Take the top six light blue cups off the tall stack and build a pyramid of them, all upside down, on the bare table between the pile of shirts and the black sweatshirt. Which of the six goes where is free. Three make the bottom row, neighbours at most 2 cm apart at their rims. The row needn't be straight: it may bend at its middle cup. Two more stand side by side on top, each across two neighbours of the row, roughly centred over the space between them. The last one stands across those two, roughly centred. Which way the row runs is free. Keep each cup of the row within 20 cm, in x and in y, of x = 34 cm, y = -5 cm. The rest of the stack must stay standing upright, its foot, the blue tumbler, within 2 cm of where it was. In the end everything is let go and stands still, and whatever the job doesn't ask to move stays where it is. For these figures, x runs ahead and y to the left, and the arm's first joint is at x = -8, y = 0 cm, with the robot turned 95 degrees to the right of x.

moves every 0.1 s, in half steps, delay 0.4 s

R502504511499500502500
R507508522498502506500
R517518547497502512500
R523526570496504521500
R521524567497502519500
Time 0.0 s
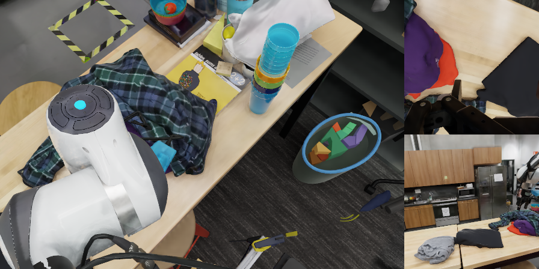C566 R450656289481598497459489409089e526554198

R523524573496504521500
R525524579497502522500
R528524588498504525500
R522518572499502519500
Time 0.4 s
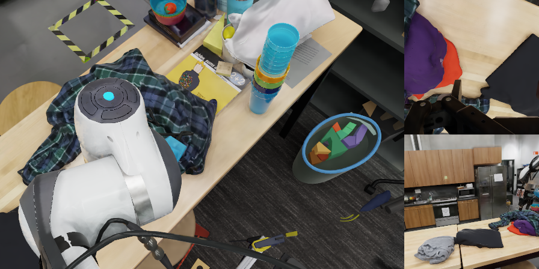C566 R454660296473596495458484411089e525553202

R530516570499502519500
R536516572502502523500
R546518579501504527500
R539512564501504520500
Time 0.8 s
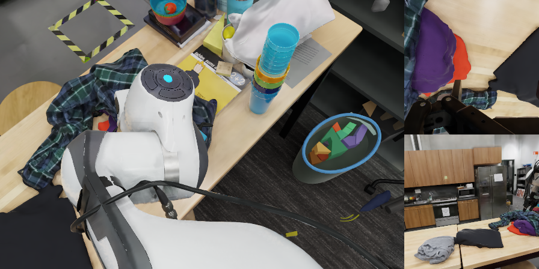C566 R459663305463593494458478412089e523553208

R547510560503502521500
R550506555502502526500
R562504558502502530500
R553502547503502521500
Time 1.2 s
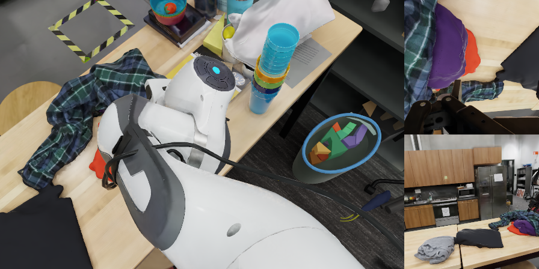C566 R466667314451587496457472414089e520553215

R558498546506502521500
R561496543506502523500
R571496545507502529500
R560498540508502520500
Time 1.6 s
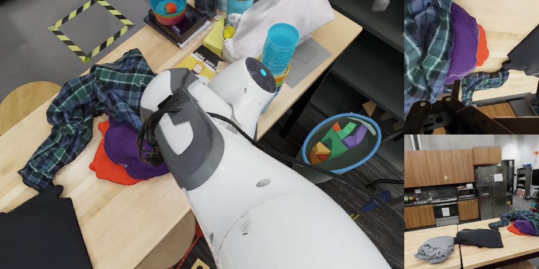C566 R474668319440580498459467415089e516553220

R570498539511502517500
R573496534511502519500
R585492535511504524500
R574496530511502517500
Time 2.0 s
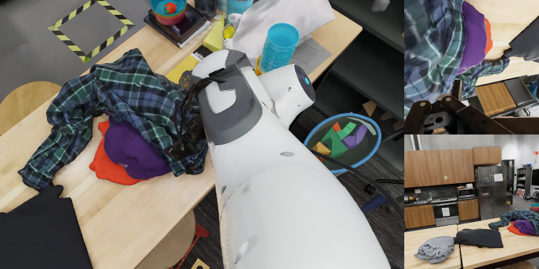C566 R484668323429570502461463416089e509554226

R577496529511504517500
R573492527513504521500
R582488528514504526500
R565490524511502519500
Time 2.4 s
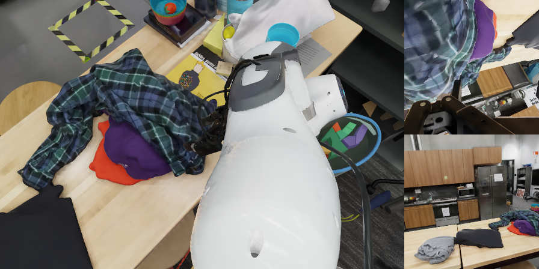C566 R496667326421561508462463415089e501557236

R573490524514504519500
R573486527516504523500
R582480528518506527500
R594478529522508529500
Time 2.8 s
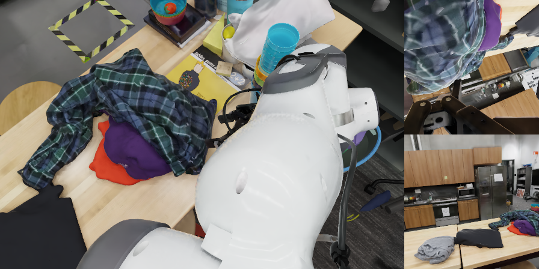C566 R507666327415551514464463415089e500562246

R598478529524508528500
R591480529523508527500
R589478533526508527500
R588476537527508528500
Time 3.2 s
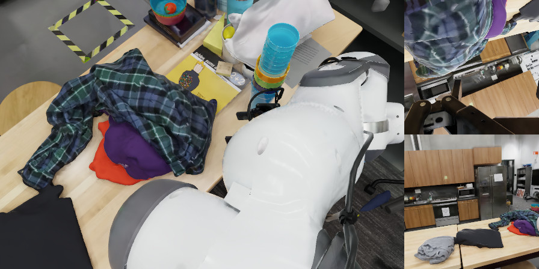C566 R517664329411540521464465414089e505567253

R577478537525506524500
R579476540527508525500
R579474548530508527500
R568476543526506522500
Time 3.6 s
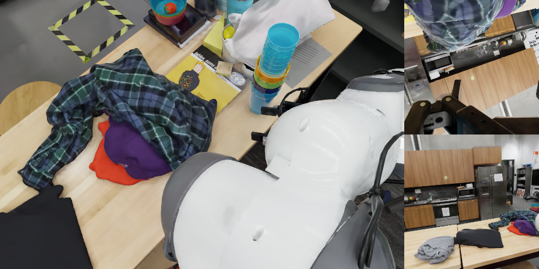C566 R532660333408522532462470412089e515574261

R569476548529508522500
R569474555532510524500
R555476551527506520500
R553478557530508520500
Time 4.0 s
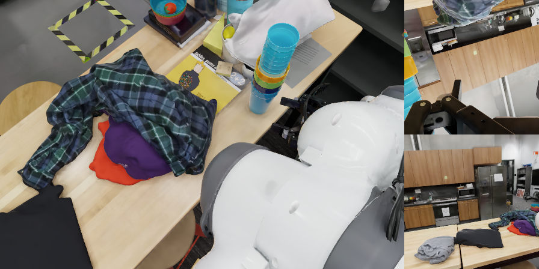C566 R541657337408508539460475412089e523580265

R555476565533510522500
R545478559528508519500
R543478565530508520500
R541478568530508520500
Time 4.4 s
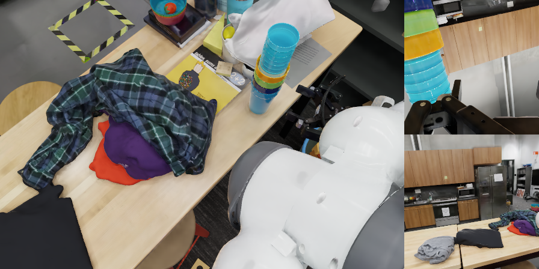C566 R549654344411493546456482412089e531587268

R538476569528508519500
R531480562525506517500
R527482554519504515500
R523484544516502513500
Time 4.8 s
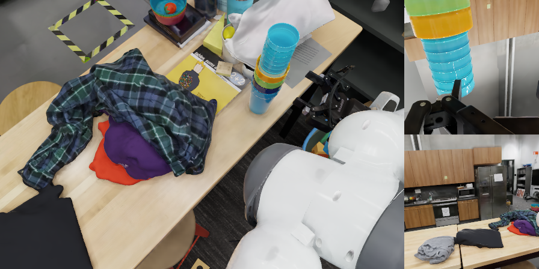C566 R555651354417478550450490414089e537593270

R522486539514502512500
R521486533512502508500
R520488528510502507500
R518490524508500506500
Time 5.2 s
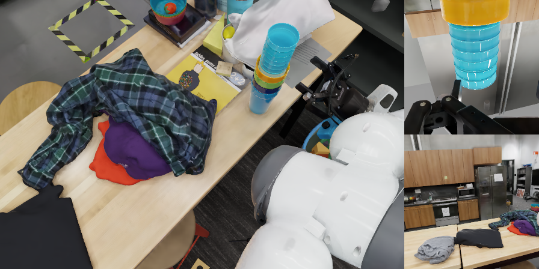C566 R557649362421467552447496415089e540599271

R517490525507500507500
R517492525507502507500
R517492525506502506500
R516496520504500505500
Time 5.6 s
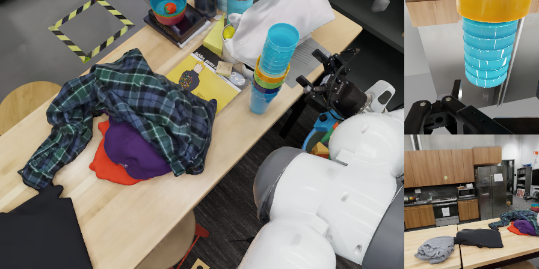C566 R559648366423462551445499416089e542602272

R515496517
R516496513
R514494512
R514494512
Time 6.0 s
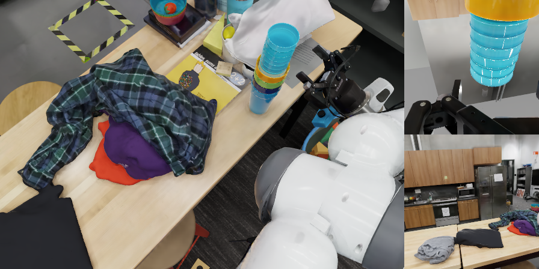C566 R559648368424459551445500417089e542604272

R512494511
R511498509
R508500506
R505502503
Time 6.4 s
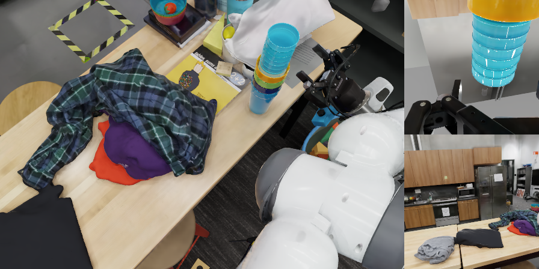C566 R559647369424458550445500417089e543605272

hold
hold
hold
hold
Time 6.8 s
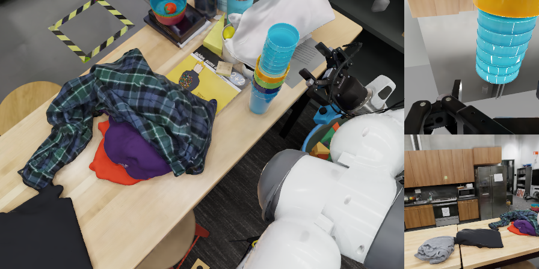C566 R561647369425458550445499417089e544606272

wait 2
R491492499
R484486499
R469476499
R455464499
R441456509
R436454513
R447462511
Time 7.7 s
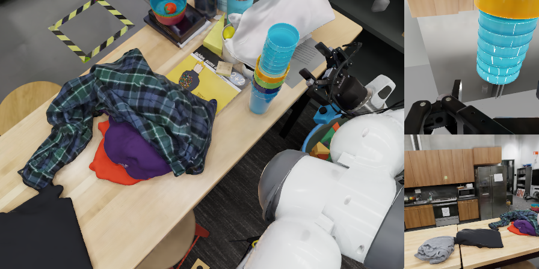C566 R560647370424457550445499416089e543605272

R454468508
R461474505497506501500
R466478504499506502500
R469480503499506502500
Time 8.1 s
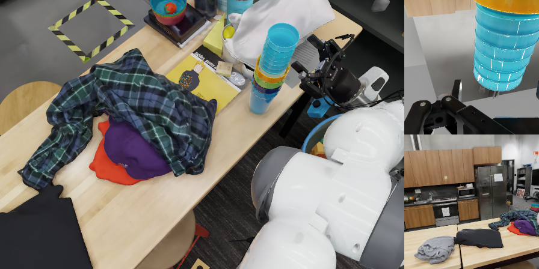C566 R553642373423457548447500415089e540602273

R473482501500506500500
R474484499500506500500
R476484501500506500500
R476482501500506500500
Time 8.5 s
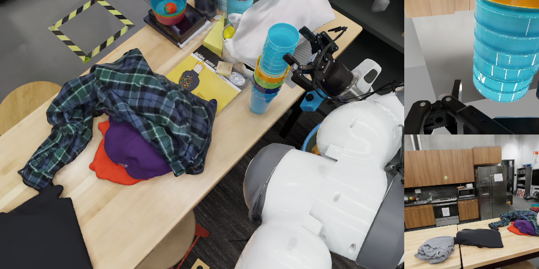C566 R549639376423458548447500415089e538600273

R476482501500506500500
R481486497500506500500
R484488494499506502500
R488492492499506502500
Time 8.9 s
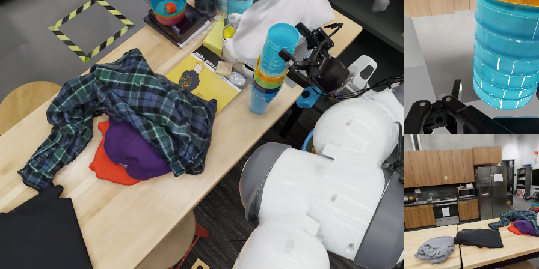C566 R546638377423458548447500415089e536598273

R489492491497506501500
R491492489498506499500
R489492491
R489494491
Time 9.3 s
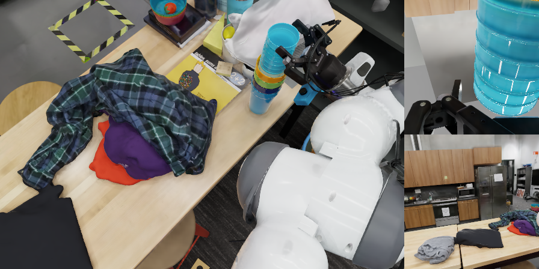C566 R545637378423457548447500415089e535598273

R492500490
R496506492
R500510493
R501510496
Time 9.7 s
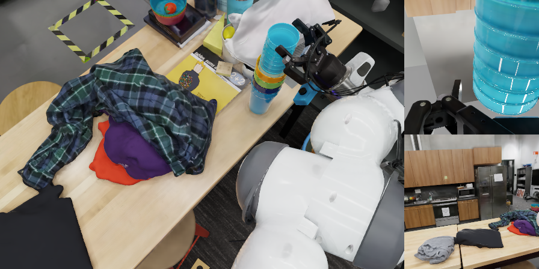C566 R544635378424457549445500416089e535596272

R501506498
hold
hold
hold
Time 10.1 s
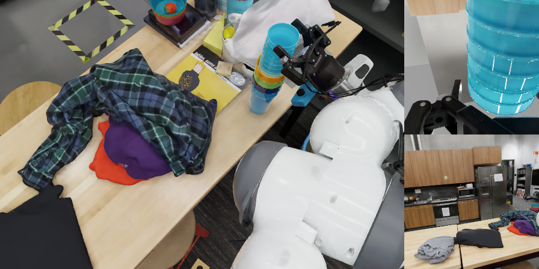C566 R544636377425457551444499417089e534594271

hold
hold
hold
hold
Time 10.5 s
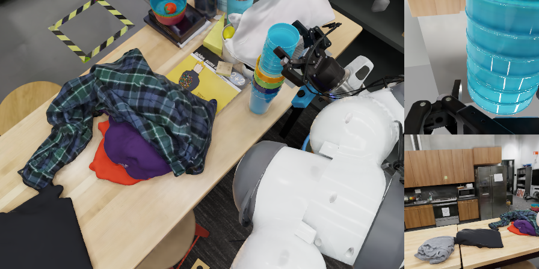C566 R544636377425458551444499417089e534594271

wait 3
R503504499
R503504499
R503504499501500503460
R503504499501500503460
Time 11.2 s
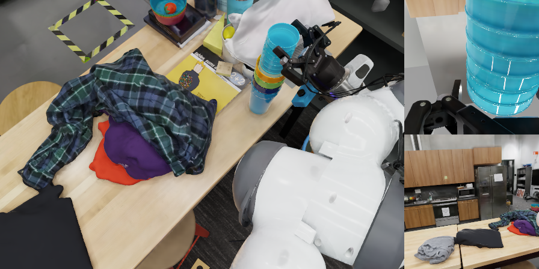C566 R544636377424458550444500417089e534594271

R503504499501500503460
R503504499501500503460
R503502499501500503460
R503502499501500503460
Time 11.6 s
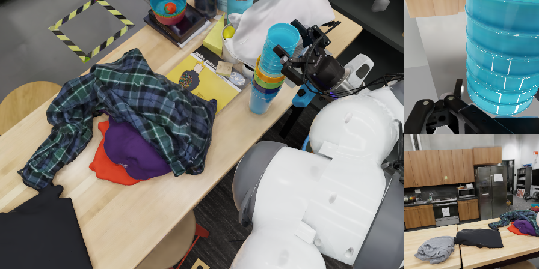C566 R544636377424458551444500417075e534594271

R503502499501500503460
hold
hold
hold
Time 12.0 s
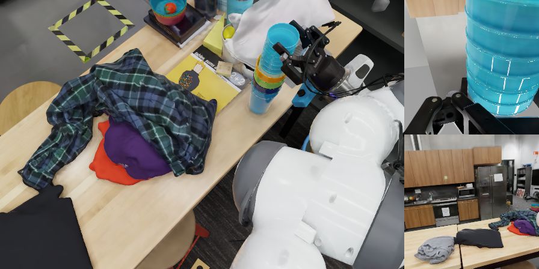C566 R544636377424458551444500417074e534594271

hold
R499496502
R499492502
R499468502
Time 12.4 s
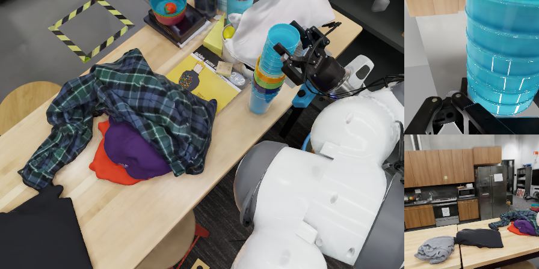C566 R544636376425457550445500417074e534594271

R499446502
R499406502
R499370502
R497340501
R498328499496502499490
R491344492487498501490
R485366483481494504490
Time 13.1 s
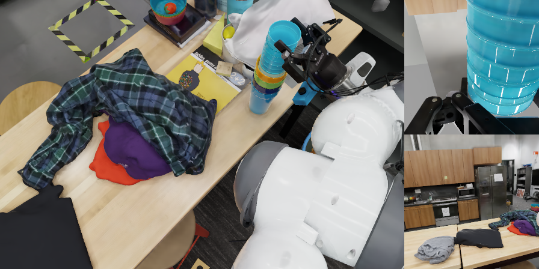C566 R544627377424456548446501416074e533590269

R474410471469488506490
R464444460462484506490
R457470450454480508490
R450482445450478510490
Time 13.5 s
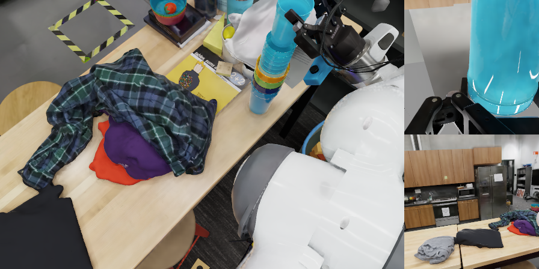C566 R544607377423457547448499414074e532583264

R446488440448478509490
R441492437448478509490
R436496434448478509490
R433500431447480508490
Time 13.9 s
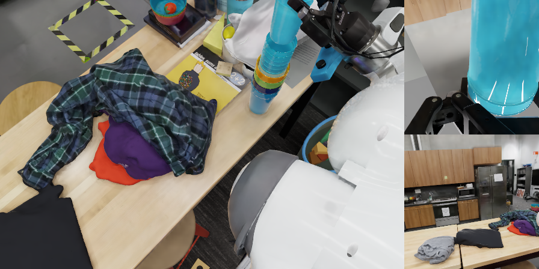C566 R539602372418463544461479410074e529576259

R429506429447480508490
R426508427447482508490
R424512423445482507490
R421516421445482507490
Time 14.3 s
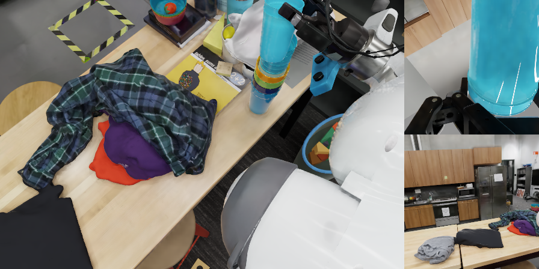C566 R533604366414469541474459413074e527572255

R439508436459490504490
R439510436461492505490
R436516434459490504490
R444512439465492503490
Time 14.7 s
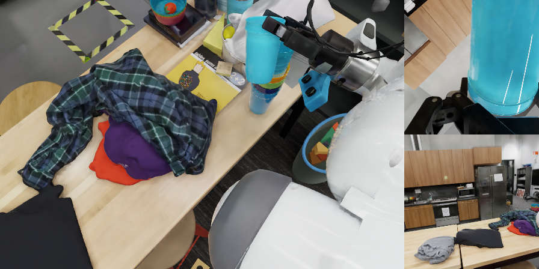C566 R522609357410477536487435425074e524567250

R439516436463492502490
R433520431458490501490
R439516436464492500490
R433520434463492502490
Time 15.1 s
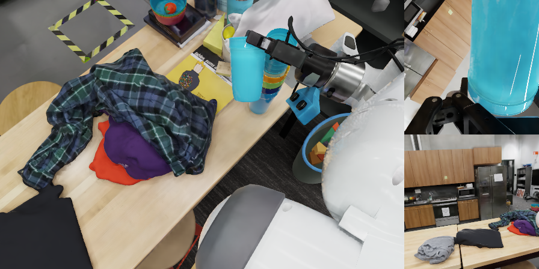C566 R516613352408481534492424435074e521564246

R431524430461492501490
R436524434464494500490
R431526430462492499490
R428530428460492500490
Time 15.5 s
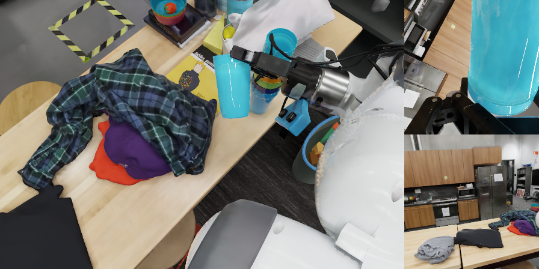C566 R508618346406485531497414449074e519561243

R433526431462492499490
R428530431462494499490
R425534429461494498490
R428532428462494499490
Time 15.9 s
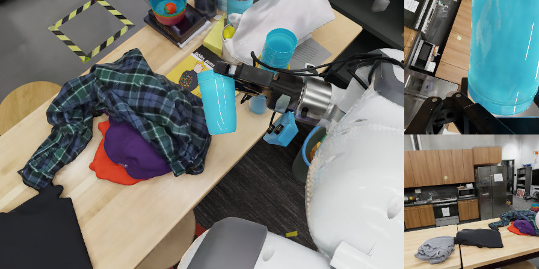C566 R499625338404491527500406467074e517559239

R426534427461494498490
R424538426461494498490
R428536428462494496490
R426540427462494496490
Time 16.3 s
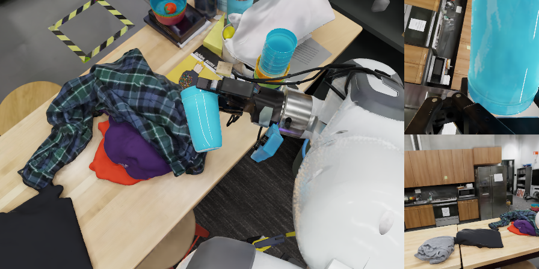C566 R492631333403495525501402482074e515558236

R427542425460494495490
R431540427462494496490
R429542426460494495490
R429544426460494495490
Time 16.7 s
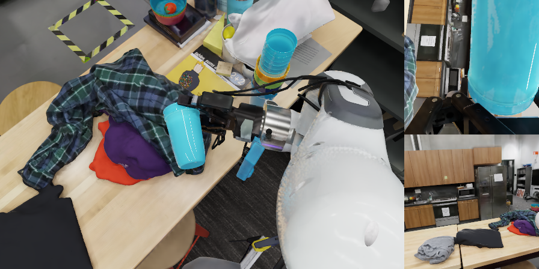C566 R481640326402500521500400503074e513556234

R431544427461494493490
R432546426461496493490
R432548426459496492490
R434544430461496493490
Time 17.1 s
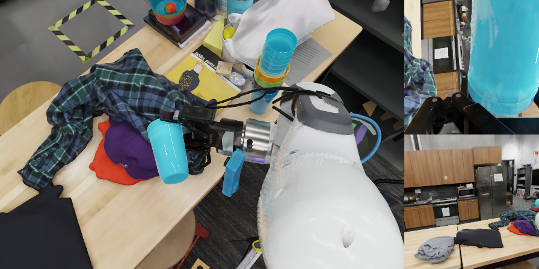C566 R472648319402505518499402521074e511556233

R434546432459498492490
R435548435459500492490
R437546439461502493490
R437550439461502493490
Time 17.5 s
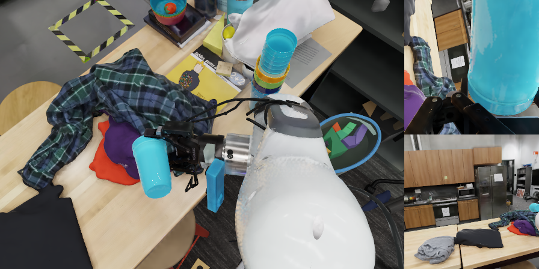C566 R464657313401510513496407537074e509556233

R437556439459502492490
R443556445459502492490
R443562445458502491490
R443566445456504490490
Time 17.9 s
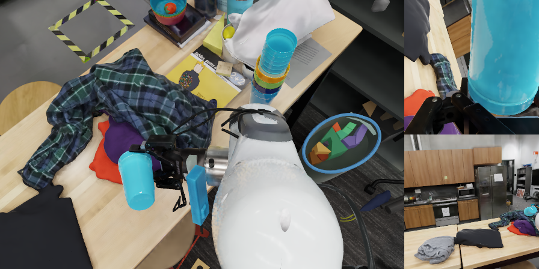C566 R455666306402516509492417555074e507556234

R448562448461504491490
R448564448459504490490
R448568448457504488490
R456560454462504489490
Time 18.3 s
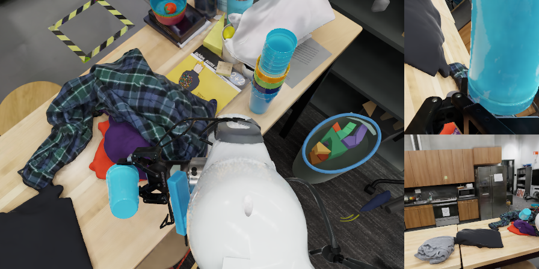C566 R448674301402520506489428568074e504557237

R456564451460506488490
R456570454457506486490
R464558460463506487490
R462564460459506485490
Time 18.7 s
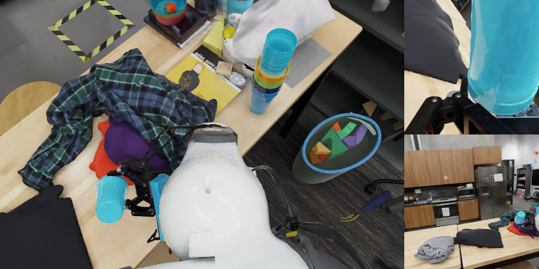C566 R439685295403525503488444582074e499560242

R461570465456508483490
R468556472464506486490
R468562472461508483490
R470570473456510483490
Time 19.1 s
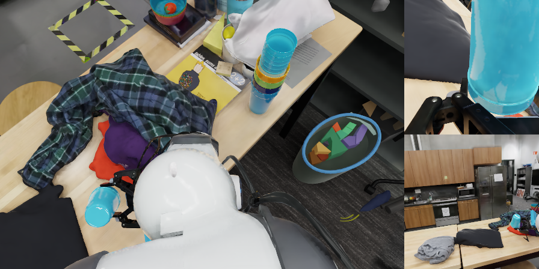C566 R434693291404529500487458590074e495563246

R472576474454512482490
R475576476459510482490
R483562479468508486490
R491554484477506487490
